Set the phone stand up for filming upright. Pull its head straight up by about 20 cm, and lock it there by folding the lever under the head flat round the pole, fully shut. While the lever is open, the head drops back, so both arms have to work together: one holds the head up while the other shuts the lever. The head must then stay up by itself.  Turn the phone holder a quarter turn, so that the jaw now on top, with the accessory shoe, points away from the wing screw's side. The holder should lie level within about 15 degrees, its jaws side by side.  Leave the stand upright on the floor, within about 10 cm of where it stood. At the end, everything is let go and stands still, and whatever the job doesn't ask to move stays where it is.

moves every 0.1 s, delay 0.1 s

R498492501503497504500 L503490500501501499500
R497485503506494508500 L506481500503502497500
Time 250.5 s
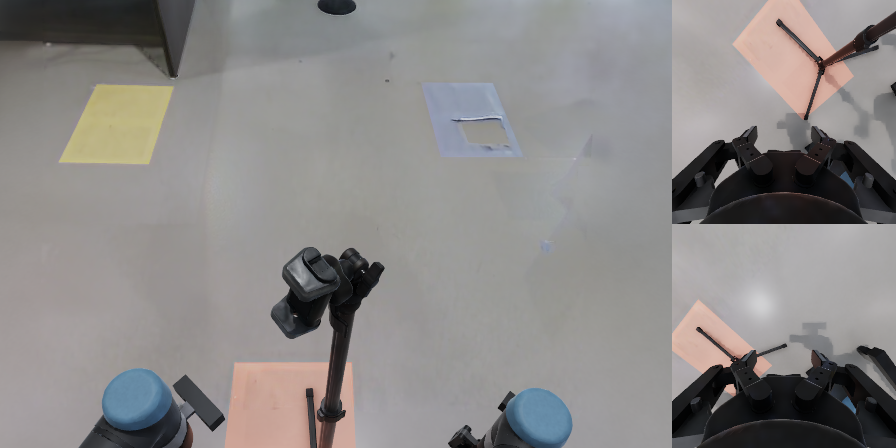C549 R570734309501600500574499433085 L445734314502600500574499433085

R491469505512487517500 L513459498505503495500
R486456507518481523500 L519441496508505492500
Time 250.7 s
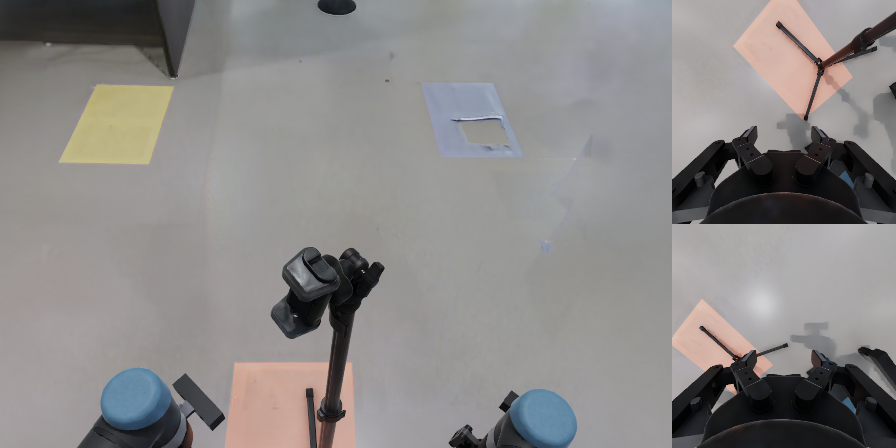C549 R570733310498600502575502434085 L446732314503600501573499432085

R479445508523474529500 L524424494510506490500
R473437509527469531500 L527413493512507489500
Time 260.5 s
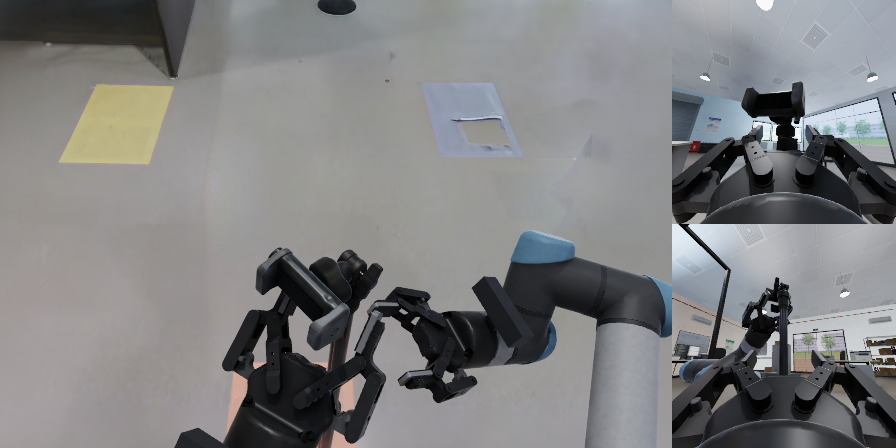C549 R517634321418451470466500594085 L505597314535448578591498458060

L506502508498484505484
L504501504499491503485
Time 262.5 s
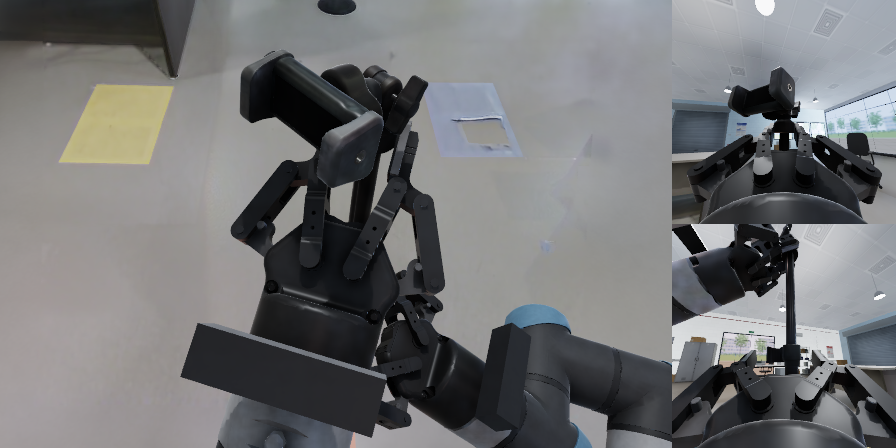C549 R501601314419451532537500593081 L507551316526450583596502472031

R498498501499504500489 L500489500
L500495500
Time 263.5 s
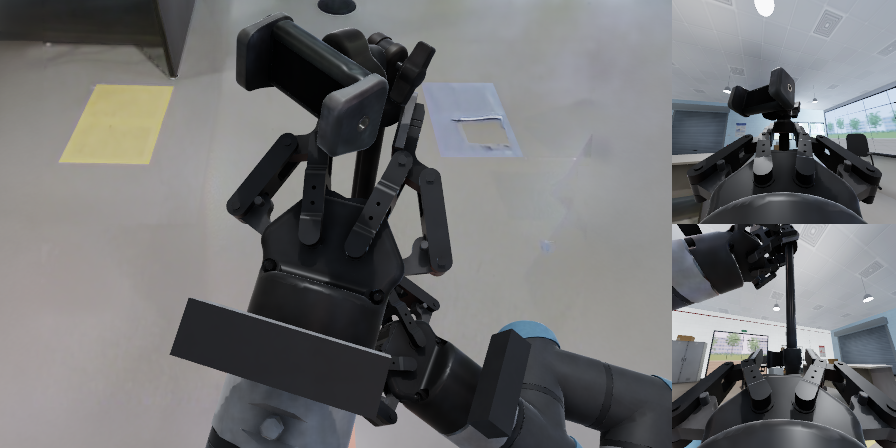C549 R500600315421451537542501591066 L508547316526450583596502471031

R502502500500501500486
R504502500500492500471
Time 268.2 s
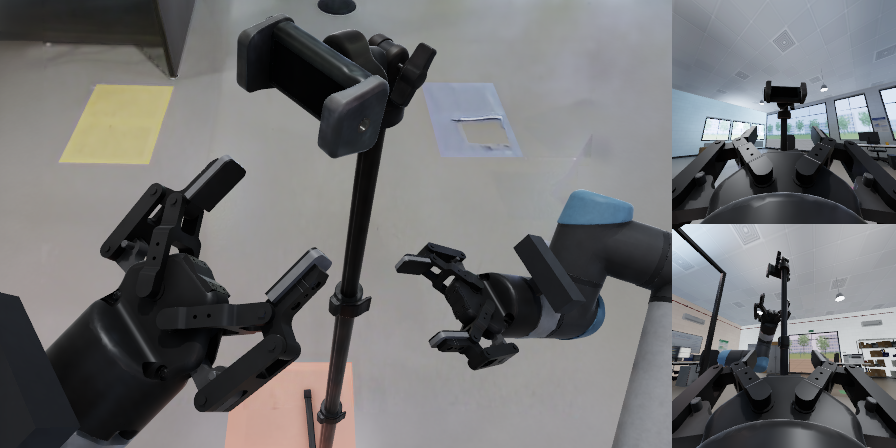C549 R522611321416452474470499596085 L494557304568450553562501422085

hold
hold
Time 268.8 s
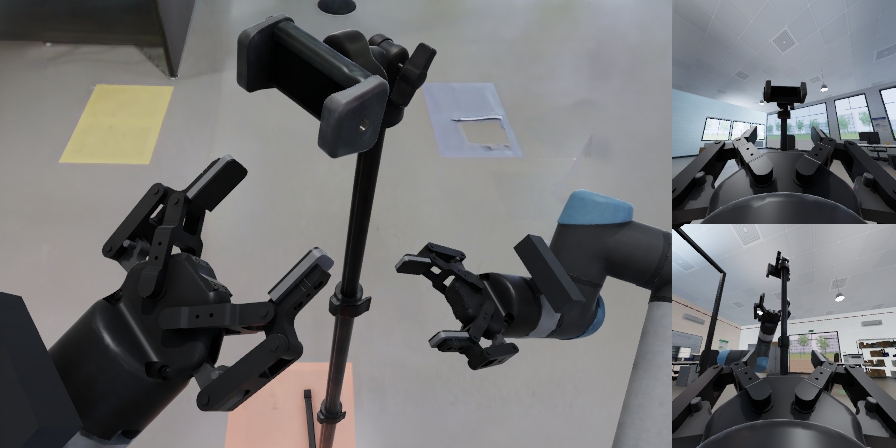C549 R522611321416452474470499596085 L494557304568450553562501422085

hold
hold
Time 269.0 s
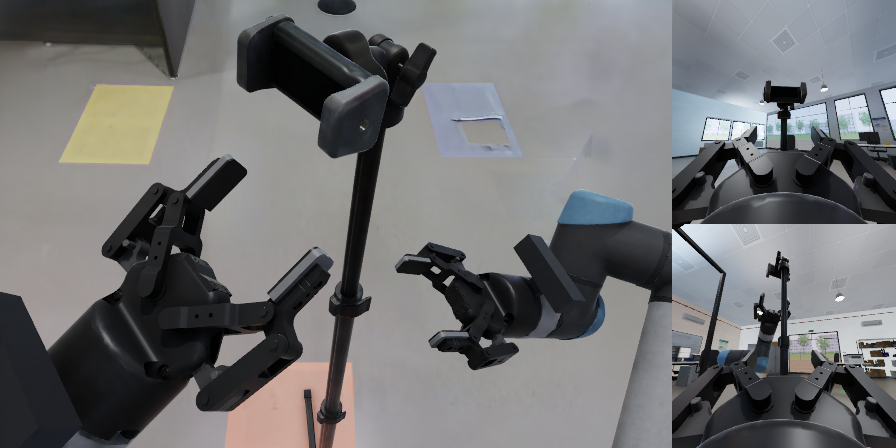C549 R522611321416452474470499596085 L494557304568450553562501422085

done
